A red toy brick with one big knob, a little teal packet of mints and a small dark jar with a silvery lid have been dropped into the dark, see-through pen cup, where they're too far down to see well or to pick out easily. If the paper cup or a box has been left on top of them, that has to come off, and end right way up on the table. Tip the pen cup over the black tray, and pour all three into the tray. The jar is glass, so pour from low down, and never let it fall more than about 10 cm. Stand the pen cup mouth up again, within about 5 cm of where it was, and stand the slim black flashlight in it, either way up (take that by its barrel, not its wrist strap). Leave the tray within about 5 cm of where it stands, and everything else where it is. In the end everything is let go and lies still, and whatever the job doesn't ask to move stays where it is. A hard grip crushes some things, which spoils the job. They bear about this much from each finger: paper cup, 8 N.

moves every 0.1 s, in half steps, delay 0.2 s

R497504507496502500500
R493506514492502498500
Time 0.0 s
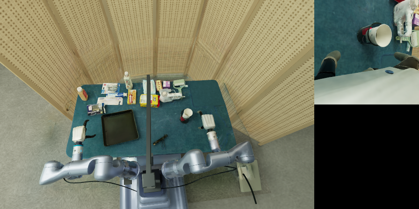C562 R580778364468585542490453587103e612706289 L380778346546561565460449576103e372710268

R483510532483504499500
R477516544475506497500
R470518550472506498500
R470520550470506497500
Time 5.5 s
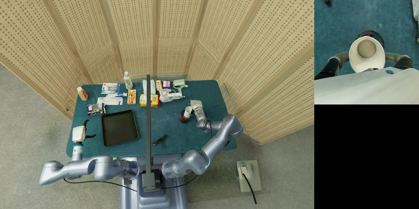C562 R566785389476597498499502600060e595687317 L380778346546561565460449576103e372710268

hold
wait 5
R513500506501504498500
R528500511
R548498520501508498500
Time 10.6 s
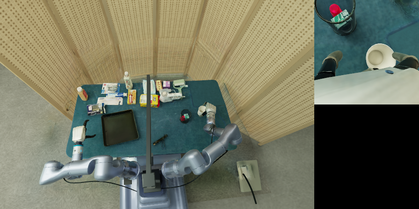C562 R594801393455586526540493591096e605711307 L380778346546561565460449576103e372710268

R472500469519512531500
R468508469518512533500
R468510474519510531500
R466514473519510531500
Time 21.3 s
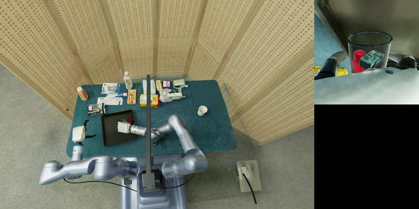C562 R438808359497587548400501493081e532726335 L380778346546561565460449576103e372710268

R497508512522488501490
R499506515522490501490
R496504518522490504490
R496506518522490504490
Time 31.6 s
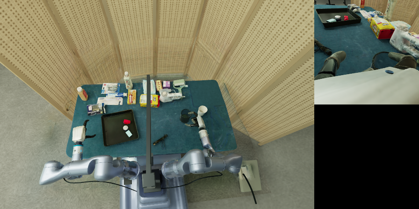C562 R561796372413539530526486595081e607734279 L380778346546561565460449576103e372710268

R465520479499482484495
R454526472499474478495
R465518479500482487500
R465518479500482487495
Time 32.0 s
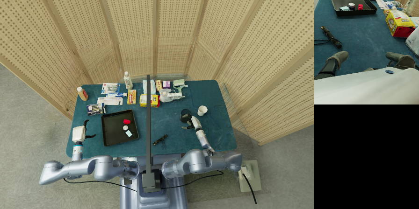C562 R551801367416552515508484598072e608732282 L380778346546561565460449576103e372710268

R453528473499474478495
R463518480498482486500
R465518479498482486494
R455528472499476478494
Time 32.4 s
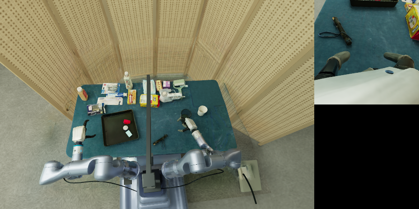C562 R544805362421561504493485599066e607732285 L380778346546561565460449576103e372710268

R464518479500482487500
R461516479497482488495
R453526473498476477494
R463516480498482486500
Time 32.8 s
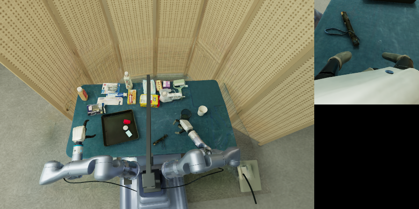C562 R537811358431572493476487596056e607732288 L380778346546561565460449576103e372710268

R464514483498484490495
R459520479500480482495
R459514479499482488500
R467510485497486492500
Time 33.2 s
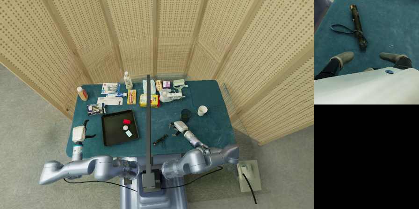C562 R528816352444581482460492591048e606733291 L380778346546561565460449576103e372710268

R475514488499488488500
R473508487499490493500
R477504492500492496500
R483504494500492496500
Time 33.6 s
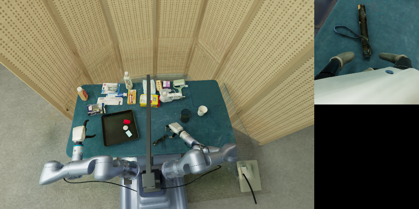C562 R523818349452584477452496587048e605735293 L380778346546561565460449576103e372710268

R487504494499494497500e496498518
R487504494497496496500
R490506493498496495500
R487504494500494496500
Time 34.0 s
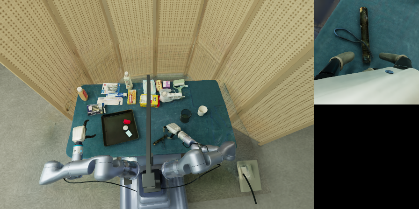C562 R520819348456586475448498585048e603735296 L380778346546561565460449576103e372710268

R488506492500494496500
R491502496
R496500498
hold
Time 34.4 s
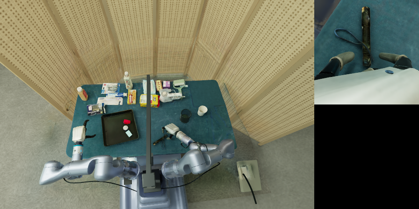C562 R518820347459587473445500583048e603735298 L380778346546561565460449576103e372710268

hold
R496510498
R493520497
R494532495500500500493
R494538495500500500493
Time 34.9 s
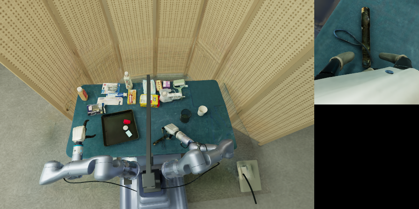C562 R518822347459587473445500583048e602737298 L380778346546561565460449576103e372710268

R497530496
R499520497
R500512500500500500484
R500510500500500500484
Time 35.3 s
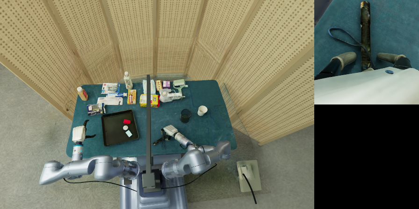C562 R517828346459587473445500583041e599741297 L380778346546561565460449576103e372710268

R500504500500500500475
R501502498500500500480
R500500500500500500487
R500500500500500500487
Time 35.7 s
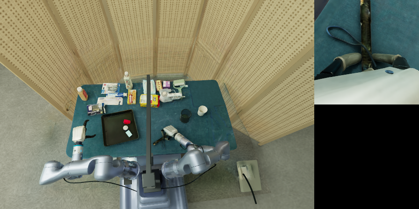C562 R517829346459587473445500583018e599741297 L380778346546561565460449576103e372710268

R500500500500500500487
R500480500
R500460500
R500448504
R501448503
R500468504
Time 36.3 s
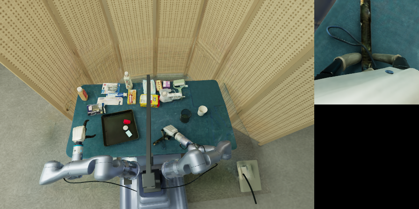C562 R517822345459587473444500583018e601738298 L380778346546561565460449576103e372710268

R498488504
hold
hold
hold
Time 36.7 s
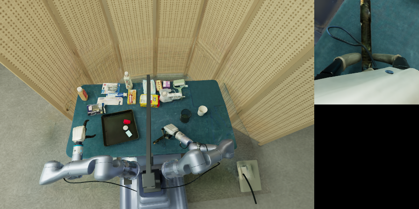C562 R517819345459587473445500583018e603734298 L380778346546561565460449576103e372710268

hold
R512490512504500495490
R521482521506502492490
R543462540510502483490
R558448551516500475490
R569440561520502472490
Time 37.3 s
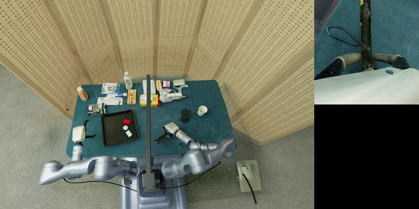C562 R521815350466591477444500583018e604729301 L380778346546561565460449576103e372710268

R569440559519502469490
R570438562520500467490
R569436561522500468490
R569438561522502468490
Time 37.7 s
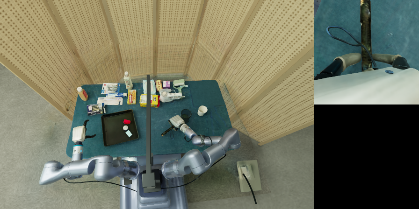C562 R536803363488599492444500583018e604712309 L380778346546561565460449576103e372710268

R565440559522502468490
R563442558522500468490
R562444556522500468490
R560444555522502468490
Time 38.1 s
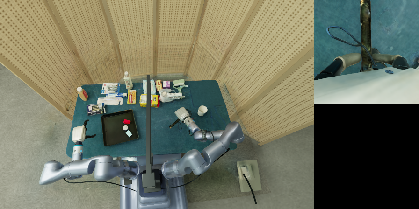C562 R549790376511599508444500583018e602699312 L380778346546561565460449576103e372710268

R557446553522502468490
R551456551519500469490
R549466547517500473490
R537478533513502482490
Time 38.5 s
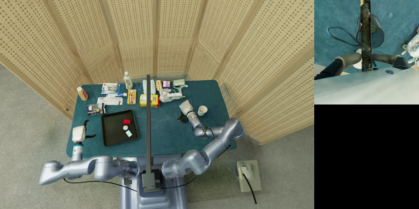C562 R561780387534591523444500583018e599693314 L380778346546561565460449576103e372710268

R534494531515502478490
R534508536518500471490
R518538522519500474490
R504560506516500479490
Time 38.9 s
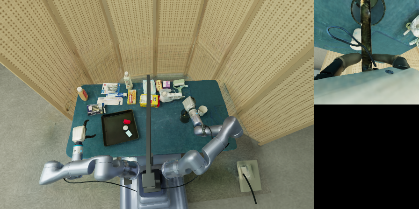C562 R569777395550580533445500583018e597697318 L380778346546561565460449576103e372710268

R491576491508500488490e479590526
R493566492503502495490e480570515
R492548494
R495536496
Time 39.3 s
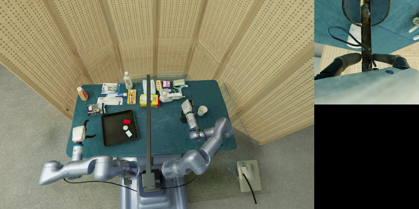C562 R569790395558571539445500583018e594712322 L380778346546561565460449576103e372710268

R498534495
R498532495
R497526496
R501514498
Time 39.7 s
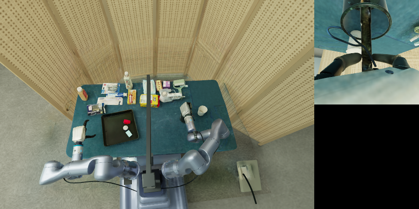C562 R568797394559571539445500583018e592719323 L380778346546561565460449576103e372710268

R501512498
R501514498
R499516497
R499516497
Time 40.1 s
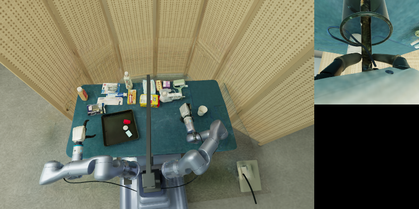C562 R567800394559571539445500584018e591722322 L380778346546561565460449576103e372710268

R499514497
R499512497
R501506498
hold
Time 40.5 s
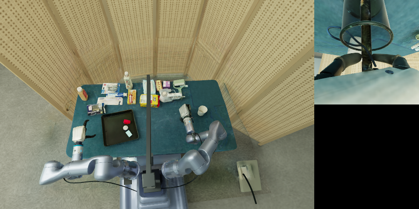C562 R567802394559571539445500584018e591724322 L380778346546561565460449576103e372710268

hold
hold
R503500499501500498535
R501500498501500498535
R500500500500498500520
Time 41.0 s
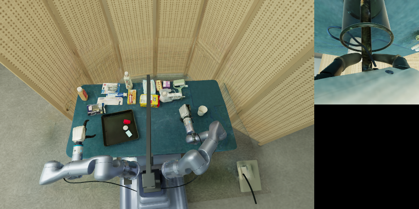C562 R567802394559571539445500584023e591725322 L380778346546561565460449576103e372710268

R500502500500498500505
R497494496
R489490490
R475476484
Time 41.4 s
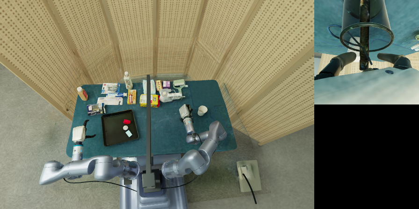C562 R567802393559570539444500583041e591725322 L380778346546561565460449576103e372710268

R463460480
R452450475
R451446473
R461458479
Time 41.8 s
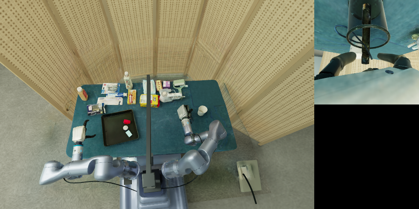C562 R561796388560570539444501583041e590723323 L380778346546561565460449576103e372710268

R473468487
R487484494
R494492499
hold
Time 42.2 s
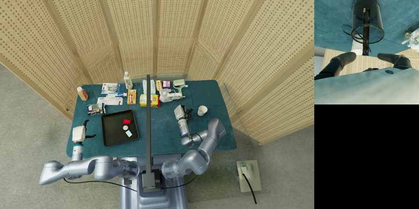C562 R555789385559571539444500583041e589722325 L380778346546561565460449576103e372710268

hold
hold
hold
hold
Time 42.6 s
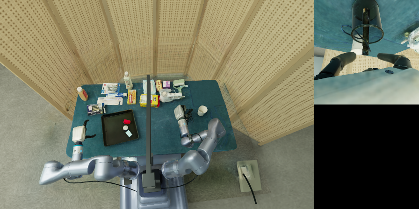C562 R555789385559571539444500583041e589721325 L380778346546561565460449576103e372710268

hold
hold
hold
hold
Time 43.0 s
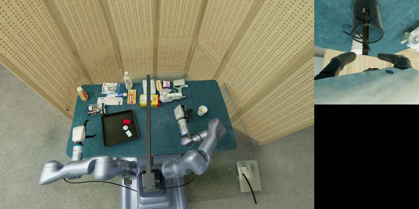C562 R555789385559571539444500583041e589721325 L380778346546561565460449576103e372710268

hold
hold
hold
hold
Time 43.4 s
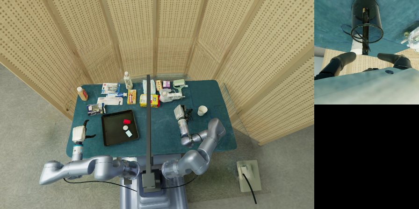C562 R555789385559571539444500583041e589721325 L380778346546561565460449576103e372710268

done
